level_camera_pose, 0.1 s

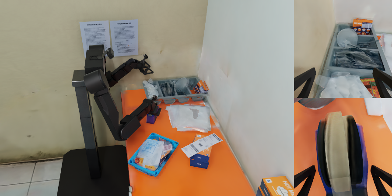R 43 1221 1584, 20 87 46, 91 0 -41, 99. L 29 1009 1894, 87 44 22, 24 0 -97, 98. Camera 1262, 0 56 83, 100 0 0
R511805646520587546591500459099 L507752724587544522524500403098

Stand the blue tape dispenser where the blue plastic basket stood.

R511805646520586546591500460097 L507752724587544522524500403100
